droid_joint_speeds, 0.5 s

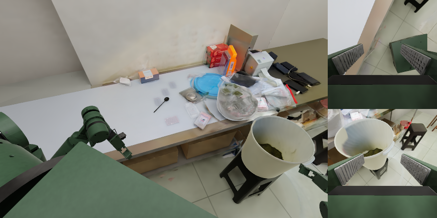R joints 111 -88 74 76 -9 -51 -158, 666 -432 141, 74 -2 -67, -3 -100 0, 85. L joints -77 -80 119 -143 0 119 -15, 335 400 162, 14 -4 -99, -26 -96 0, 85. Torso joints 349. Base. Head 26 48. Camera 104 27 887, 59 34 -73, 47 -88 -3

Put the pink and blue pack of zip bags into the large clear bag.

[0.00, 0.00, 0.00, 0.00, 0.00, 0.00, 0.00, 0.00, 0.00, 0.00, 0.00, 0.00, 0.00, 0.00, 0.00, 0.00, 0.000, 0.048, 0.003, -0.049, 0.00, 0.00]
